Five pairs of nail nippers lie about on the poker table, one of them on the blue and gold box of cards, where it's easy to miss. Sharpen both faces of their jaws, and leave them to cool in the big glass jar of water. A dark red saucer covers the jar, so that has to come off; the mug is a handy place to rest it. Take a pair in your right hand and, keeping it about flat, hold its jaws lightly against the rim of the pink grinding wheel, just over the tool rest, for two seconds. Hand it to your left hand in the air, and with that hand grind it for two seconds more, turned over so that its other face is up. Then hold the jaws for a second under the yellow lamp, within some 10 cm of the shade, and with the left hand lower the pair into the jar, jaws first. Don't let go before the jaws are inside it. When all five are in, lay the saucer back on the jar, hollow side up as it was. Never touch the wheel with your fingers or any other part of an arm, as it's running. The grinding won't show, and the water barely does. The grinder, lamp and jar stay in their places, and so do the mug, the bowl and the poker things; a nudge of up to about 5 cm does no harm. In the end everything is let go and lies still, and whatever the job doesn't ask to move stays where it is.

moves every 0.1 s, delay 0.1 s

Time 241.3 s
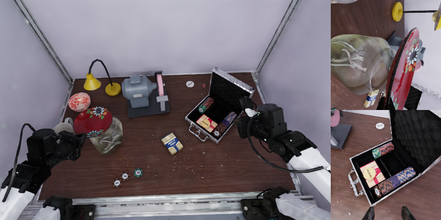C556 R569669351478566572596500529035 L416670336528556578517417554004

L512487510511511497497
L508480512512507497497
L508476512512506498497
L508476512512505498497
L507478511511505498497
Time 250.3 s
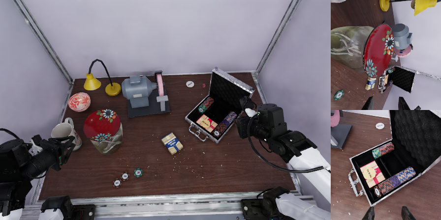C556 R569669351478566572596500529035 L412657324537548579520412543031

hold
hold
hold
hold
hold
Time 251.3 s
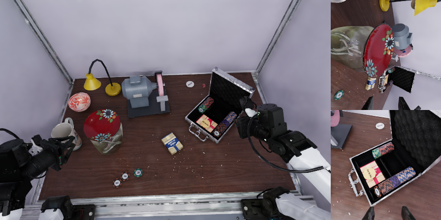C556 R569669351478566572596500529035 L412657324537548579521412544031

hold
hold
hold
hold
hold
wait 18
done
